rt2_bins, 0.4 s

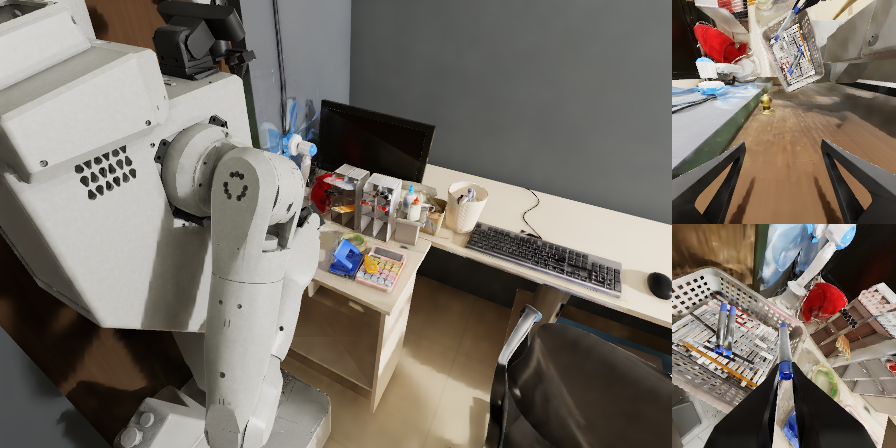R 343 -52 149, 66 48 -58, 73 -59 34, 15. L 393 213 489, -1 -3 -100, -100 1 1, 89. Camera -375 -568 832, 68 38 -62, 49 -87 0

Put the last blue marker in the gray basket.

0 131 136 112 133 135 130 255 128 128 128 128 128 128 2
